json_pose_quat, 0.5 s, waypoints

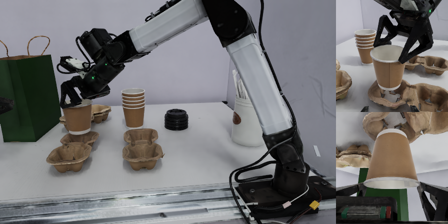R 305 94 158, 41 66 -63, -85 53 0, 88. L 248 252 168, 32 -95 -4, -95 -32 1, 36. Camera -395 -84 339, 94 -13 -31, -13 -99 0
{"right": {"position": [0.305, 0.094, 0.158], "rotation": [0.377, -0.438, 0.788, 0.210], "gripper": 0.088}, "left": {"position": [0.248, 0.252, 0.168], "rotation": [0.405, 0.588, -0.419, 0.561], "gripper": 0.036}}

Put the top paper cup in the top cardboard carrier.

{"right": {"position": [0.303, 0.095, 0.151], "rotation": [0.375, -0.441, 0.788, 0.209], "gripper": 0.085}, "left": {"position": [0.248, 0.252, 0.167], "rotation": [0.405, 0.588, -0.418, 0.562]}}
